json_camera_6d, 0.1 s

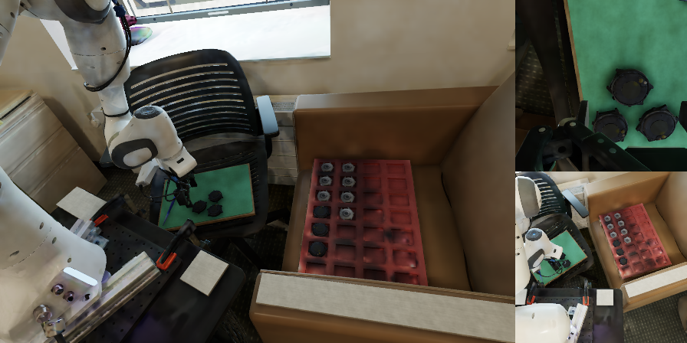R -217 83 1008, 18 69 70, 1 -72 70, 85. Camera 545, -19 -68 -71
{"arm": {"position": [-0.217, 0.083, 1.008], "rotation": [-0.984, 0.115, 0.136, 0.013, -0.716, 0.698], "gripper": 0.085}}

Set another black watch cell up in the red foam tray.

{"arm": {"position": [-0.216, 0.081, 1.013], "rotation": [-0.982, 0.117, 0.147, 0.017, -0.722, 0.691], "gripper": 0.085}}
